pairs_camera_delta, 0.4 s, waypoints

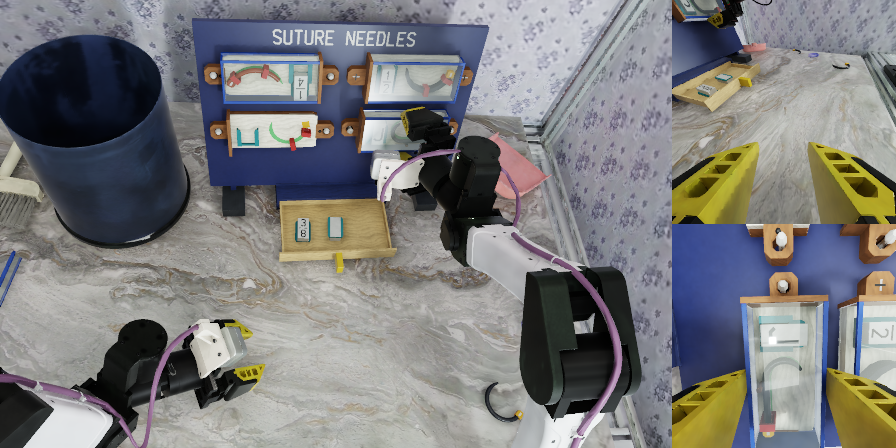R 114 -146 887, -44 -66 60, 9 -70 -71, 70. L -126 192 790, 81 -10 58, 41 80 -43, 46. Camera 841, 11 -51 -85

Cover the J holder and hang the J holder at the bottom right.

R: position x=+1 y=+2 z=+3 rotation rx=-0.1 ry=+0.1 rz=+0.1 grip=+12 | L: position x=+0 y=+0 z=+0 rotation rx=+0.4 ry=+0.3 rz=+0.0 grip=+1
